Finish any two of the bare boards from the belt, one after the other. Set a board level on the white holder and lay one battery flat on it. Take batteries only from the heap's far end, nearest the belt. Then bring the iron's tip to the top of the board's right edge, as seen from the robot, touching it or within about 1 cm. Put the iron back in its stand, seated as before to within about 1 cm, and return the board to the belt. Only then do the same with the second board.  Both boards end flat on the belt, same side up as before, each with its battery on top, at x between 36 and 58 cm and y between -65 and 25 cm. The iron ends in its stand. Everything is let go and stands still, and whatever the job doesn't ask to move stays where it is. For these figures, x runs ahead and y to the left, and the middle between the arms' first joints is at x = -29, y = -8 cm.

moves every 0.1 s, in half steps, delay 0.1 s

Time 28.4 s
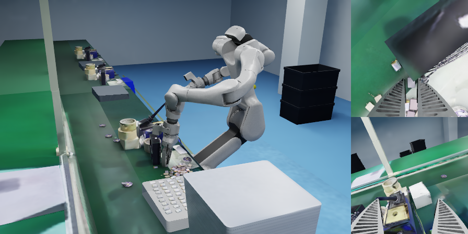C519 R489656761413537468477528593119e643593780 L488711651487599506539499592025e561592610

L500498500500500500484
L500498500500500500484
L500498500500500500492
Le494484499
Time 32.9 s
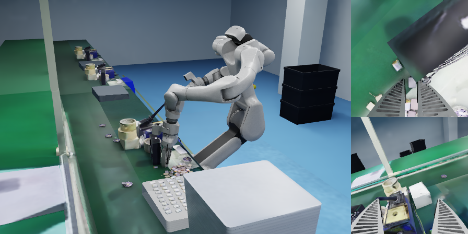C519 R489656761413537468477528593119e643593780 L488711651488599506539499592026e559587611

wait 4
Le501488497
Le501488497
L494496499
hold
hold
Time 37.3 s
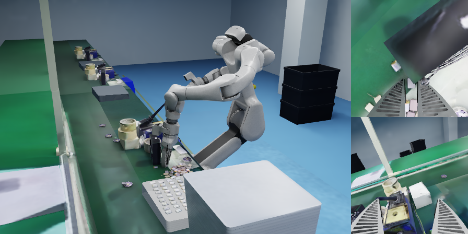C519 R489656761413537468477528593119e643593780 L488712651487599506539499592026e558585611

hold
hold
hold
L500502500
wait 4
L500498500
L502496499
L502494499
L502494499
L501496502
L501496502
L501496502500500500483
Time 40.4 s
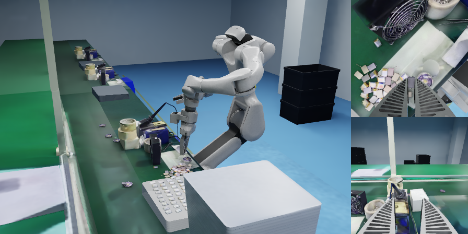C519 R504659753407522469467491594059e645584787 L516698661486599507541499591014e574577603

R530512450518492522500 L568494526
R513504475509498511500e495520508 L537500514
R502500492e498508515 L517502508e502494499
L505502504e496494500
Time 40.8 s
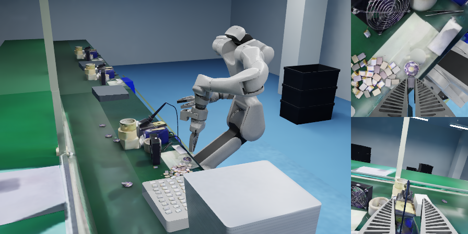C519 R507660748407517468466481592059e645588788 L525698665488599508541498591014e580577601

L493496500
L496500500
hold
hold
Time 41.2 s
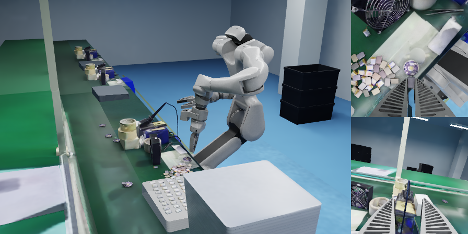C519 R507660747407517468465481592059e645589789 L524697664487599507541499591014e579576601

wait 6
L485516507500508500500
L471532514500514500500
L468540513499516498500
L470540512499516498500
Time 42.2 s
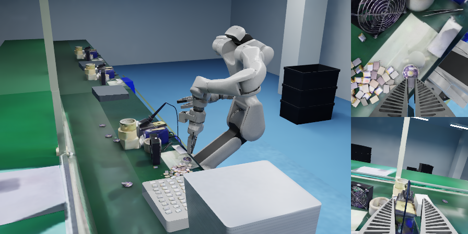C519 R507660747407517468465481592059e645589789 L520702667487599509547498588014e574579603

L481534507499510498500
L493528504
L498518501
L500512500e492494503
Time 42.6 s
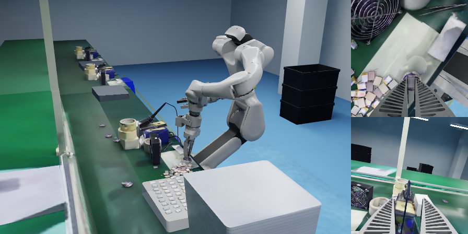C519 R507660747407517468465481592059e645589789 L517708668488599509551499586014e569582605

L499508498e494490501
L488500496
L490498495499500503514
L493498497499500503509
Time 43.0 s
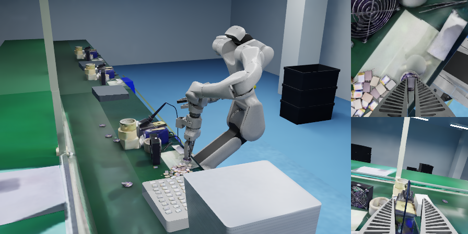C519 R507660747407517468465481592059e645589789 L518709668488599509551498586015e568581605

L496498498498500501505
hold
hold
L498500497
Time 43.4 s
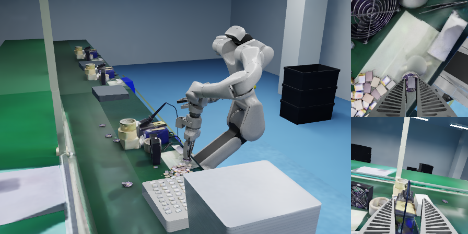C519 R507660747407517468465481592059e645589789 L517709668488599509552499586023e568581605

hold
hold
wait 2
R470504490 L505476497502502503538
R440510479 L508452495503502505538
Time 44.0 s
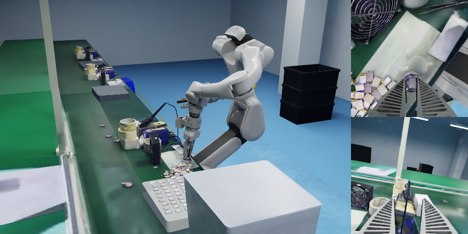C519 R506660747407517468465481592059e644590789 L517708668488599509551499586030e571581604

R413510470e479584504 L520444483512504519523
R402512467e470598505 L535450473518506529500
R408510466499500503465 L551464473518504524500
R417506469499500503465 L537480484509500511500
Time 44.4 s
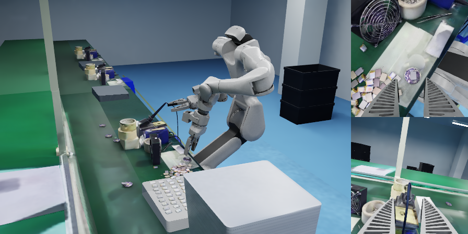C519 R489664741407517468465481592042e640605789 L523698664473595519556499583059e592575600

R452502483498500501482 L520486490505500504500
R482498495498500501505e488522519 L502484492507502512500e523440507
R480502494e485526521 L481478488506500517500e530438510
R464506485 L462472481504500521500e531446511
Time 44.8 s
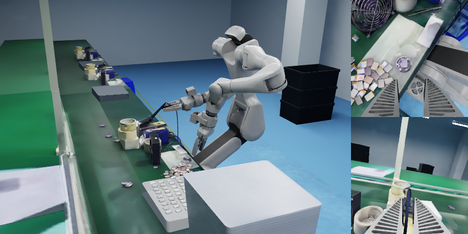C519 R482664739407516469466481592022e636614787 L530700665477595522556494583059e602572600

R454506484 L461470482501500521500e530456510
R457508484 L462470484500500519500e526468507
R474506493 L460472485498500515500e519478507
R490504499e493512507 L453470485499500513500
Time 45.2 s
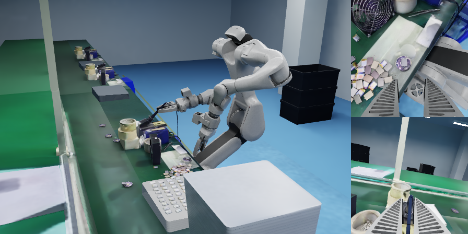C519 R475665735407516468465481592022e632621787 L530699664473593523556496583059e604567600

R499506503501500497477e497504514 L477486493499500506500
R501504502502500499477 L490496499
R500502500500500500488 L495498503
R500502500500500500488 L499500506e506504501
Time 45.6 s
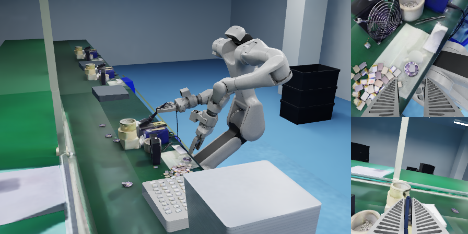C519 R474665736407517468465481592013e631622788 L526696662469593522556499583059e604565601

R500500500500500500488 L499498506e507506500
L505502504
hold
L496496498
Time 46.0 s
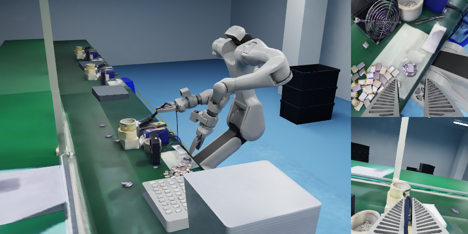C519 R474665736407516468465481592013e631622788 L526696663469592523556498583059e605566601

L496496498
L497498499
hold
hold
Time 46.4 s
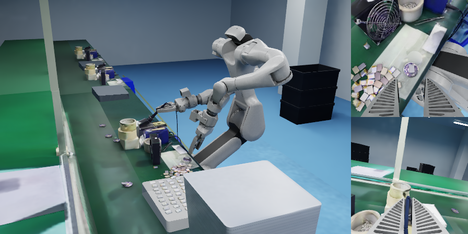C519 R474665736407516468465481592013e631622788 L526696662469592522556499583059e605566601

hold
hold
R511490503
R519480504
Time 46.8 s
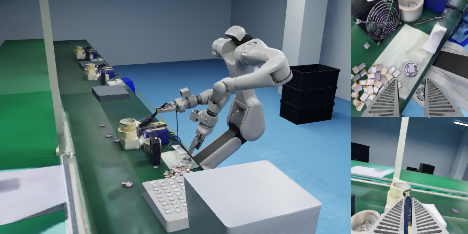C519 R474665736407517468465481592013e632621788 L526696662469592522556499583059e605566601

R532468506
R539458506
R549448507
R557440509
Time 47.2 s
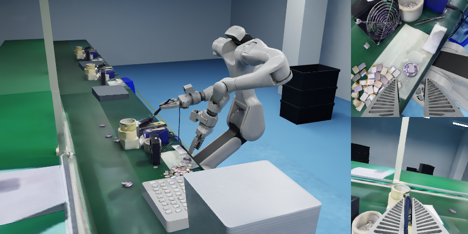C519 R481658737407517468466481592013e637611791 L526696662469592522556499583059e605566601

R564440507
R565440506
R569470471501478497490
R574498434502458496490
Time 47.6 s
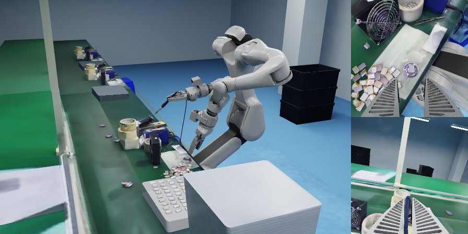C519 R492648737407517466463481591013e642597796 L526696662469592522556499583059e605566601

R580522405504448495490
R581532395503446498490
R576550396503448498490
R569562395503452498490
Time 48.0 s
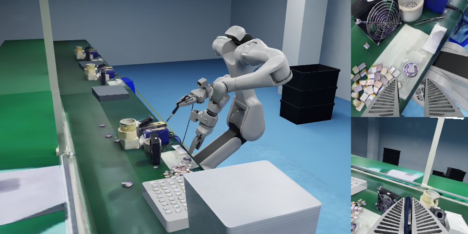C519 R508654719425521438434481573013e639597809 L526696662469592522556499583059e605566601

R564570399503456498490
R562574400503456498490
R556570408502460499490
R548568415502464499490
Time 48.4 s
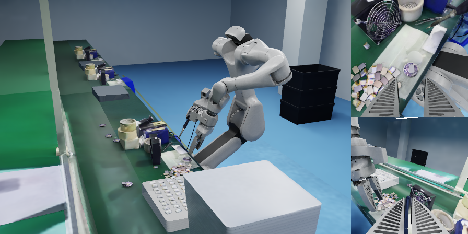C519 R522667700448524418415481549013e630611815 L526696662469592522556499583059e605566601

R531556440502476499490
R515546464501486502490
R508542479
R505538482
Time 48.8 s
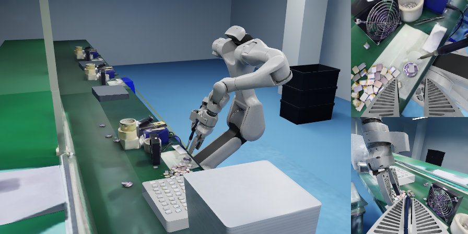C519 R529680689461525411408482535013e622623814 L526696662469592522556499583059e605566601

R501520490
R499504494
R498496497
R499496498
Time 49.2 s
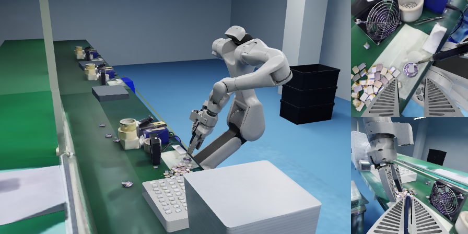C519 R529683688461525411408481535013e621625813 L526696662469592522556499583059e605566601

hold
hold
hold
hold
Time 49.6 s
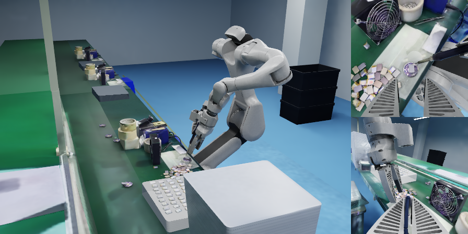C519 R529683688461525411408481535013e621625813 L526696662469592522556499583059e605566601

hold
R498504501
R496508500
R496506500
R497500502
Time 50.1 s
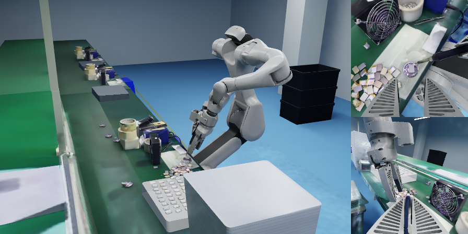C519 R529684688462525411408481534013e621626813 L526696662469592522556499583059e605566601

hold
hold
hold
hold
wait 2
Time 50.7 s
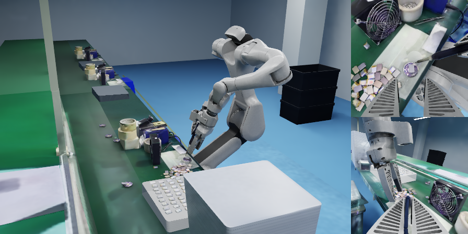C519 R528684688461525411408481535013e621626813 L526696662469592522556499583059e605566601

hold
R495470510500502500490
R489442521500504500490
R474430549499518498490
R461430574499530498490
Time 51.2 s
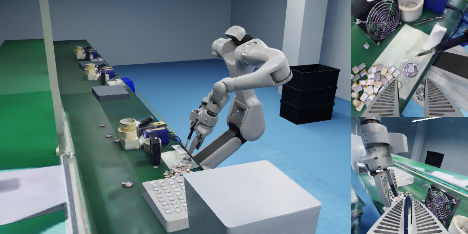C519 R526675691458523412410480538013e623621814 L526696662469592522556499583059e605566601

R452432589499538498490
R449434591498540501490
R447434592498540501490
R447434592498540501490
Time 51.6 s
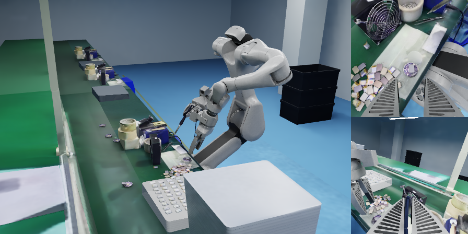C519 R515661708437522425422480560013e633606813 L526696662469592522556499583059e605566601

R440440597497544502490
R435448600497548502490
R438462593497548502490
R438472589498548501490
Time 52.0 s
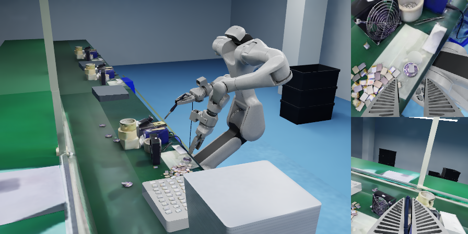C519 R502649727417519448445481581013e640594806 L526696662469592522556499583059e605566601

R443492564498536501490
R449510544500526500490
R458524517500512500490
R464532503
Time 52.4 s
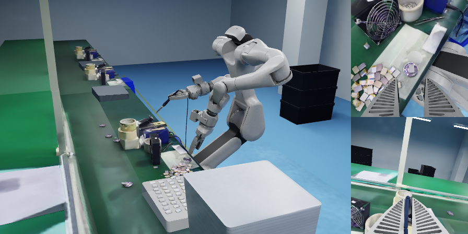C519 R490647738407517468465481592013e642596795 L526696662469592522556499583059e605566601

R480524498
R492510498
R498506501
R500506500
